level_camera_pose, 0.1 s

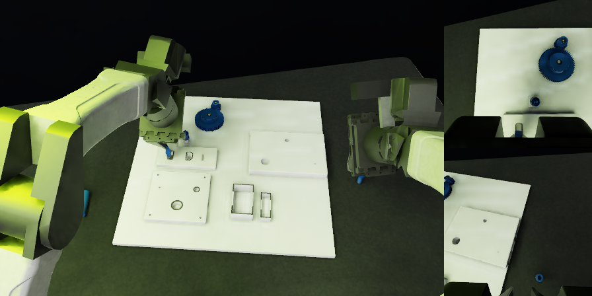R 237 638 519, -14 70 70, 99 3 16, 24. L -107 666 594, 4 85 53, 100 0 -9, 7. Camera 717, 0 75 66, 100 0 0
R559659380486570570599503516024 L473667399504585553600500491007

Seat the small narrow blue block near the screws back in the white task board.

R564661379487569571598500518024 L473668399504584554600500493000
